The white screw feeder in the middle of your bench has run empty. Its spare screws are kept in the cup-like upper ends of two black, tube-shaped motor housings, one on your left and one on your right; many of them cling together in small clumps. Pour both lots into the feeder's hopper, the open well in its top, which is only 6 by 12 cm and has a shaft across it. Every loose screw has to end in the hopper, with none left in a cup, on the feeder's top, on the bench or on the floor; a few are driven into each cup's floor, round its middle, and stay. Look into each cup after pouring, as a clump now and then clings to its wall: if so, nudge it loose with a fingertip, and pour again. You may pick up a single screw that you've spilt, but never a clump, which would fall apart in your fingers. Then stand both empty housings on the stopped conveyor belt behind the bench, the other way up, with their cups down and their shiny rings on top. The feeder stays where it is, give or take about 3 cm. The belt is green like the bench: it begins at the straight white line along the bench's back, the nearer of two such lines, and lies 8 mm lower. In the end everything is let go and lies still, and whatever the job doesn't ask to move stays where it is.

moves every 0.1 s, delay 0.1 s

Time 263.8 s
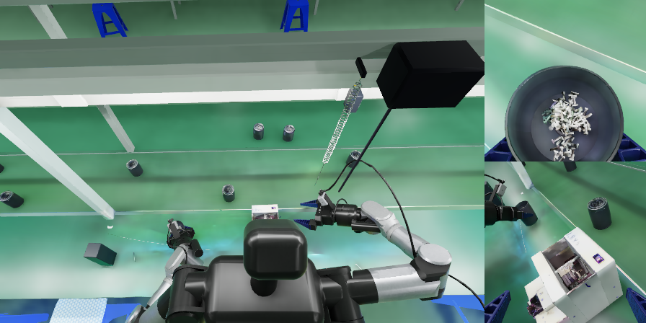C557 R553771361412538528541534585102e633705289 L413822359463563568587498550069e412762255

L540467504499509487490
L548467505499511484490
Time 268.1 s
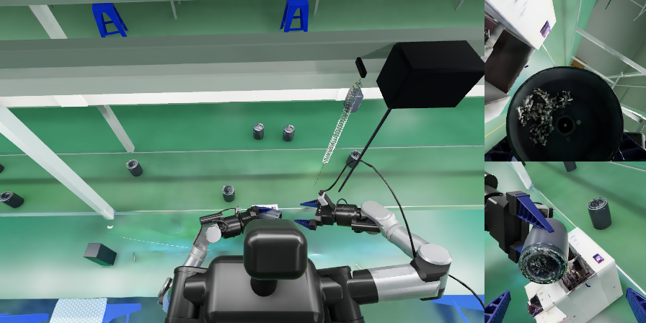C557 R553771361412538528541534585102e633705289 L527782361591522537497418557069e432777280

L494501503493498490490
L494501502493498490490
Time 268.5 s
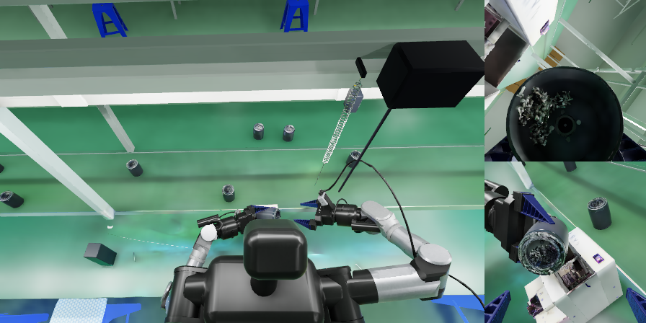C557 R553771361412538528541534585102e633705289 L525781362592510538482425564069e435778277

L493503502491499491490
L494501501491500490490
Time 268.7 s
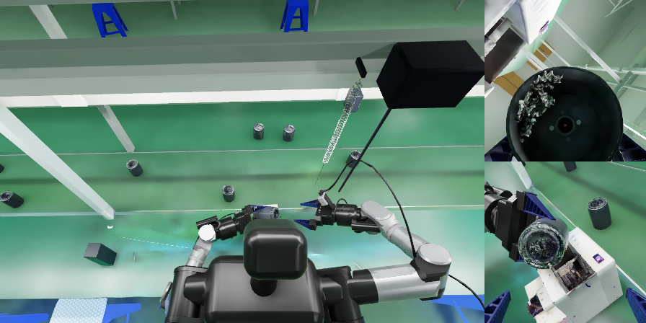C557 R553771361412538528541534585102e633705289 L524781363592505538475431568069e435778277

L494501502491500491490
L493501502491500491490e498499502
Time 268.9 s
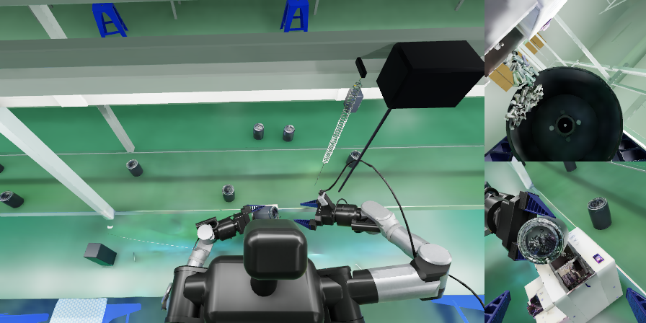C557 R553771361412538528541534585102e633705289 L523781363592500538470437572069e436778276

L494500501492501491490e496499503
L495502501493501493490
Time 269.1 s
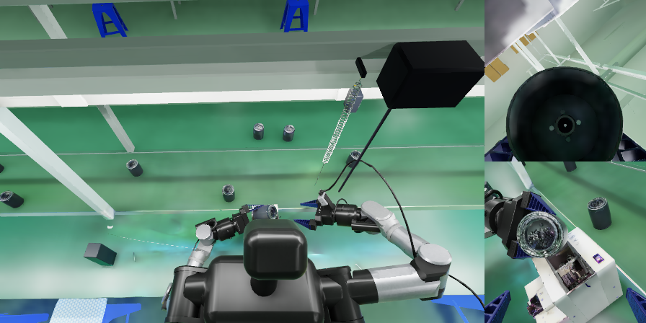C557 R553771361412538528541534585102e633705289 L522780364592496538466444575069e436778277

L497501500495501496490
L498500500497500497490
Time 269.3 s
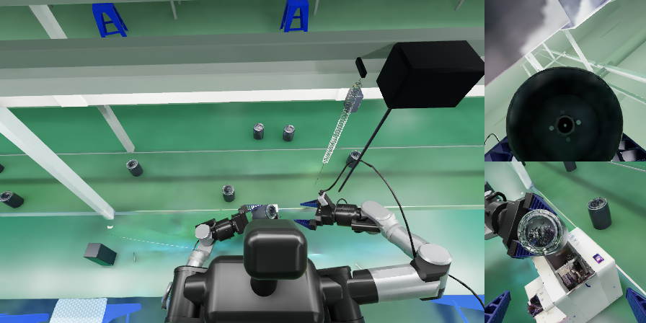C557 R553771361412538528541534585102e633705289 L521781364592493538464449578069e436778277

hold
Le496499501
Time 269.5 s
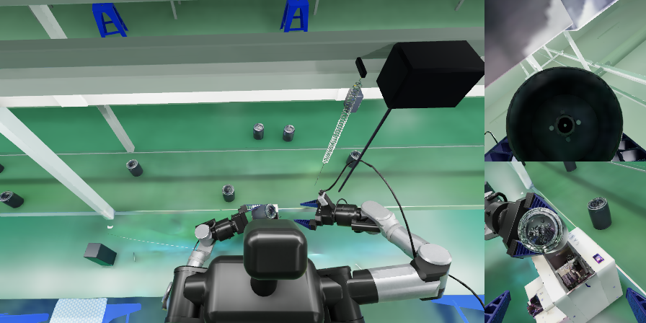C557 R553771361412538528541534585102e633705289 L521780364592492538463451579069e436778277

Le495498501
hold
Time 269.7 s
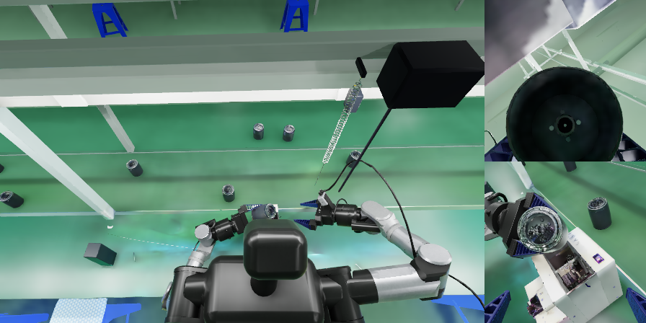C557 R553771361412538528541534585102e633705289 L520780364592492539463451579069e436778277

hold
hold
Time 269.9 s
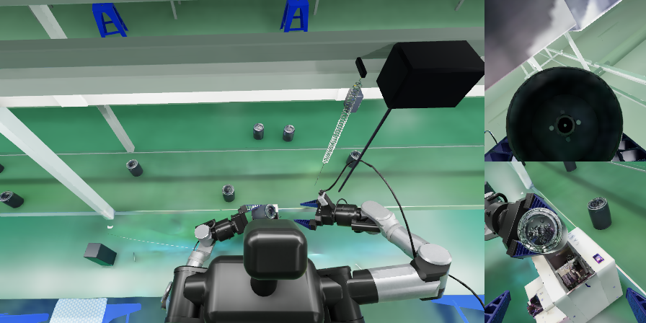C557 R553771361412538528541534585102e633705289 L520781364592492538463451579069e435778277

R495500500501499500500
R490501499503499499500
R476501499506498498500
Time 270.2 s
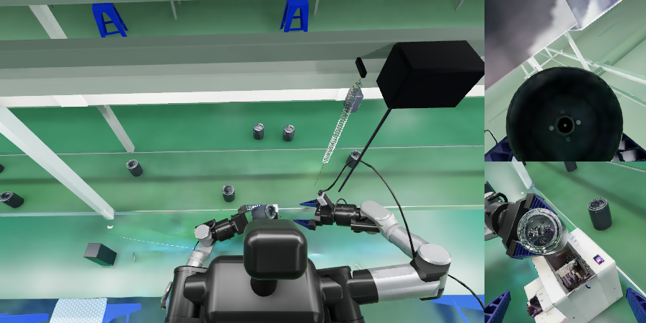C557 R552771361412538528541532585102e633705289 L520780364592492538463451579069e435778277

R465502498508496497500
R456502499509495498500
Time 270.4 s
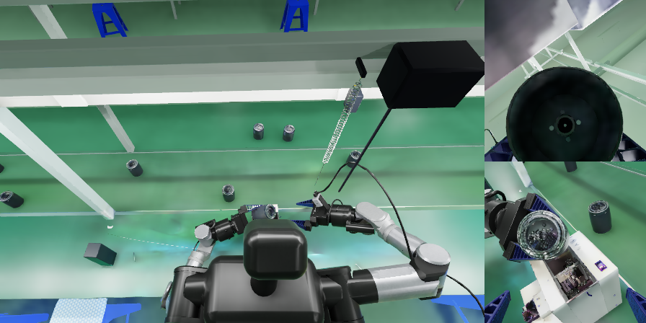C557 R546771361412538529540527588102e633707290 L520780364592492538463451579069e435778277

R453504500510495498500
R456505502507496498493
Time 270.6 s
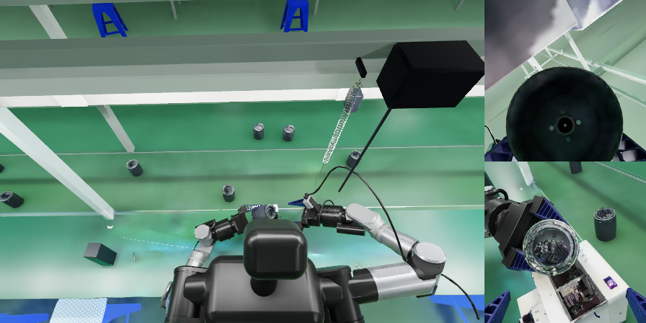C557 R537772361412538528538520591102e632711293 L520780364592492538463451579069e435778277

R462507504504497499493
R471507505502498500489
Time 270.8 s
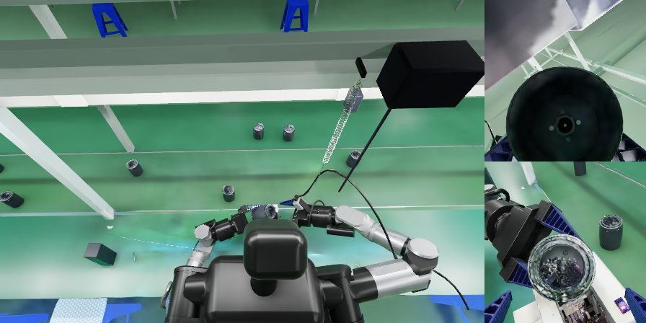C557 R528774361412538528536515592098e631715297 L520780364592492538463451579069e435778277

R478508505500500500493
R487506505
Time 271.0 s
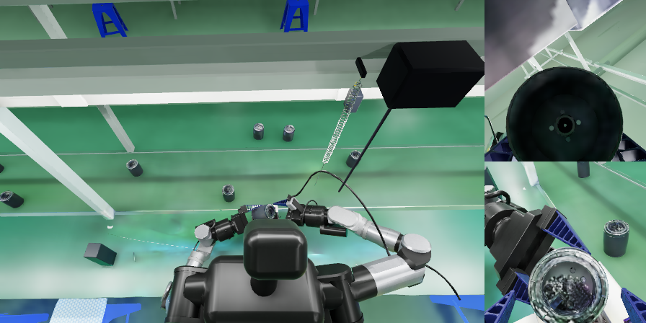C557 R523775362411537528535514593092e629718301 L520780364592492538463451579069e435778277

R492504502
R497502501500500500460
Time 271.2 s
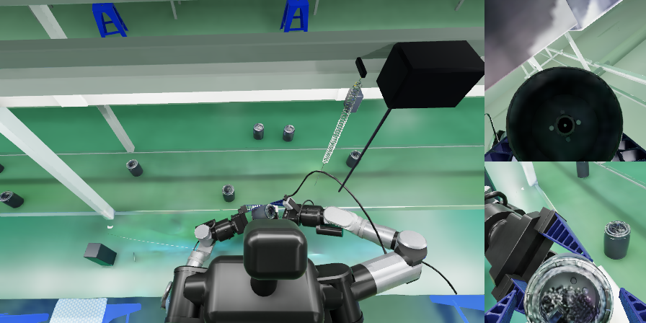C557 R520776363412537528535514593090e628718304 L520780364592492538463451579069e435778277

R500501500500500500460
R501501500500500500471
